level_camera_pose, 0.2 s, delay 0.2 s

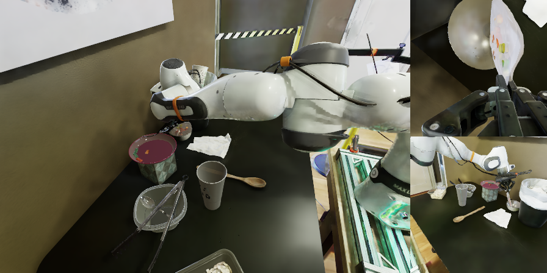R -166 505 779, -16 92 36, 21 39 -90, 5. Camera 645, -1 60 80, 100 2 0
R459626445484592536521539410005

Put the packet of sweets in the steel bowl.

R458629446484592537520539410000
